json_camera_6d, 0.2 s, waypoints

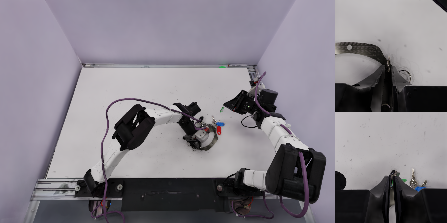R 289 -37 840, -42 -41 81, 81 24 54, 3. L 154 171 866, 60 79 12, -71 60 -37, 13. Camera 854, 0 -52 -86
{"right": {"position": [0.289, -0.037, 0.840], "rotation": [0.414, -0.880, -0.234, 0.810, 0.238, 0.536], "gripper": 0.003}, "left": {"position": [0.154, 0.171, 0.866], "rotation": [0.368, -0.137, -0.920, -0.711, 0.596, -0.373], "gripper": 0.013}}

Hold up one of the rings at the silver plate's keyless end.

{"right": {"position": [0.289, -0.037, 0.840], "rotation": [0.413, -0.880, -0.233, 0.809, 0.237, 0.538], "gripper": 0.000}, "left": {"position": [0.153, 0.172, 0.867], "rotation": [0.376, -0.139, -0.916, -0.710, 0.592, -0.381], "gripper": 0.012}}
